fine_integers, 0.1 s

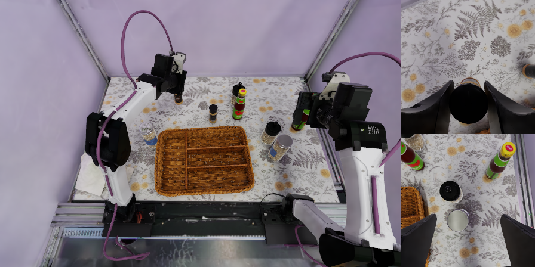R 271 -336 304, 80 -8 -59, -10 -99 0, 85. L 504 126 189, 72 -28 -64, -37 -93 -1, 39. Camera -121 12 855, 50 2 -86, 1 -100 -2
27070,-33610,30367,27584,-1379,13924,8519,50447,12588,18894,26648,-5144,12593,3917

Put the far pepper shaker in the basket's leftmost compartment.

27075,-33604,30337,27592,-1377,13912,8520,45841,12392,18883,26142,-5973,12441,2433
